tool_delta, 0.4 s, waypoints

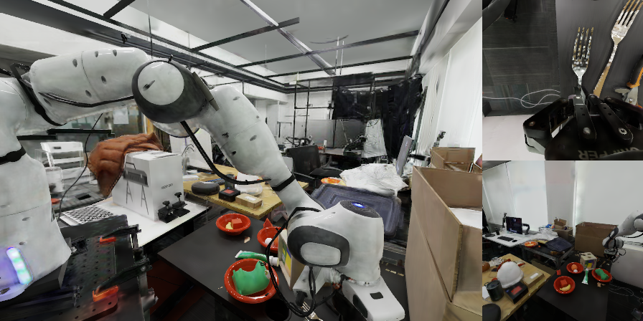R 238 507 347, 1 100 -1, 61 0 79, 7. Camera 548, 0 20 98, 100 0 0

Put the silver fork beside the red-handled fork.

R499505520500501501493
